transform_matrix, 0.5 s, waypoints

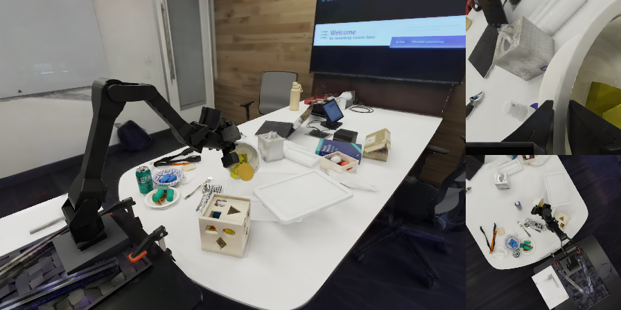R 543 1 271, 90 8 -42, -26 -67 -70, 6. Camera -58 -579 638, 64 63 -45, 69 -72 -2
matrix: 0.339 -0.261 0.904 0.543 -0.740 -0.667 0.085 0.001 0.581 -0.698 -0.419 0.271; gripper: 0.006

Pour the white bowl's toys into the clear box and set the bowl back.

matrix: 0.252 -0.190 0.949 0.529 -0.808 -0.581 0.098 -0.009 0.532 -0.792 -0.300 0.272
